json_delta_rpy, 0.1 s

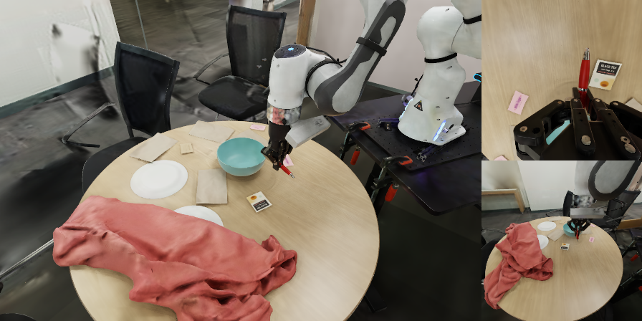R 555 18 115, -1 1 -100, 93 36 0, 12. Camera 878 616 699, -25 -72 -65, -95 32 0

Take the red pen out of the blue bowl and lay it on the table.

{"arm": {"position": {"x": -4.2, "y": 9.2, "z": -9.6}, "grip": 0.00}}
